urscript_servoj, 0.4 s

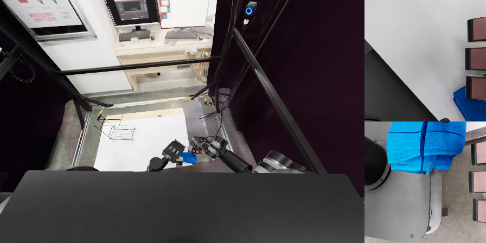R joints 128 -103 -137 -21 -13 26 66, 425 -75 21, 10 85 -52, 17 -53 -83, 55, tips -27 91 161, -26 147 174, -31 169 150, -28 189 123. L joints 81 109 105 46 115 4 92, 352 50 65, -20 -74 -65, -78 -28 56, 51, tips -24 -98 158, -27 -147 162, -32 -170 139, -33 -189 112. Torso joints 39. Base. Camera 115 0 1051, 51 1 -86, 1 -100 -1
servoj([2.2385, -1.7982, -2.3940, -0.3738, -0.2275, 0.4475, 1.1522]) # right
rq_move(135) # right
set_thumb([-0.027, 0.091, 0.161]) # right
set_index([-0.026, 0.147, 0.174]) # right
set_middle([-0.031, 0.169, 0.150]) # right
set_ring([-0.028, 0.189, 0.123]) # right
servoj([1.4176, 1.9038, 1.8310, 0.8050, 2.0045, 0.0669, 1.6098]) # left
rq_move(149) # left
set_thumb([-0.024, -0.098, 0.158]) # left
set_index([-0.027, -0.147, 0.162]) # left
set_middle([-0.032, -0.170, 0.139]) # left
set_ring([-0.033, -0.189, 0.112]) # left
set_torso([0.039])
set_base([0.000, 0.000, 0.0000])

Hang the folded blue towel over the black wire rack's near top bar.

servoj([2.2280, -1.7962, -2.3951, -0.3899, -0.2374, 0.4559, 1.1593]) # right
rq_move(136) # right
set_index([-0.026, 0.146, 0.173]) # right
set_middle([-0.032, 0.169, 0.149]) # right
set_index([-0.026, -0.147, 0.162]) # left
set_middle([-0.032, -0.169, 0.138]) # left
set_base([0.000, 0.000, -0.0004])
